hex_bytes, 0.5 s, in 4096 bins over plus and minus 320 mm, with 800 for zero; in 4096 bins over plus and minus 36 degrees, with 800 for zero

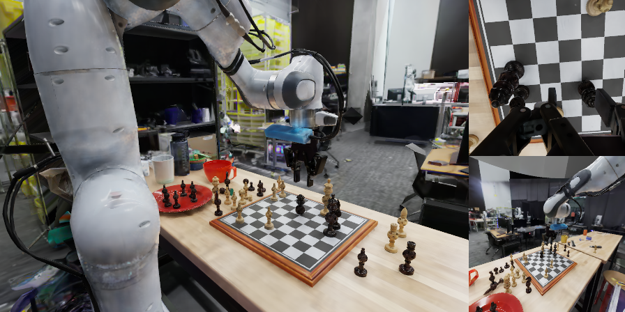R 195 272 709, 2 100 1, -59 0 81, 41. Camera 431, -1 26 97, 100 3 0

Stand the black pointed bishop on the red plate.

73269D8748007F87C5811
